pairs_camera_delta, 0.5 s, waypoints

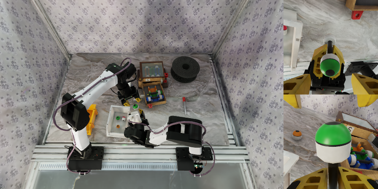R -20 98 915, -6 -78 62, 95 -24 -21, 10. L -47 43 861, 35 64 68, 92 -38 -11, 46. Camera 952, 0 -49 -87

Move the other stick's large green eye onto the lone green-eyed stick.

R: position x=-1 y=+0 z=+0 rotation rx=+0.0 ry=-0.1 rz=+0.0 grip=-10 | L: position x=+8 y=+8 z=+6 rotation rx=+0.3 ry=+1.2 rz=+0.3 grip=+1
